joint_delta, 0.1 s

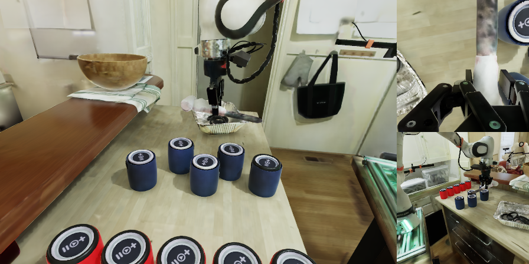R joints -7 21 7 -106 -5 121 -7, 608 -9 185, -11 -3 -99, -16 99 -1, 36. Camera 372 624 440, 38 -80 -45, -89 -45 4

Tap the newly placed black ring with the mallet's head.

R496575497583498493481464
